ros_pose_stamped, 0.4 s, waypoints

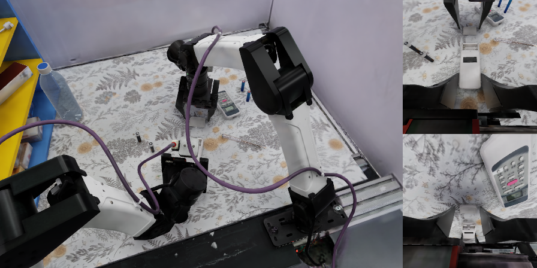R 393 -152 18, 16 -8 -98, -44 -90 0, 66. L 223 -74 22, 84 -39 -37, -42 -91 1, 55. Camera -137 3 702, 55 -17 -82, -31 -95 0
right_pose: {position: {x: 0.3929, y: -0.1515, z: 0.0178}, orientation: {x: 0.970, y: -0.225, z: 0.088, w: 0.021}}
right_gripper: {position: 0.0662}
left_pose: {position: {x: 0.2234, y: -0.0737, z: 0.0216}, orientation: {x: 0.808, y: -0.177, z: 0.548, w: 0.124}}
left_gripper: {position: 0.0547}

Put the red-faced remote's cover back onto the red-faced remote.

right_pose: {position: {x: 0.3928, y: -0.1535, z: 0.0157}, orientation: {x: 0.970, y: -0.228, z: 0.086, w: 0.021}}
right_gripper: {position: 0.0660}
left_pose: {position: {x: 0.2234, y: -0.0739, z: 0.0217}, orientation: {x: 0.808, y: -0.178, z: 0.548, w: 0.125}}
left_gripper: {position: 0.0399}
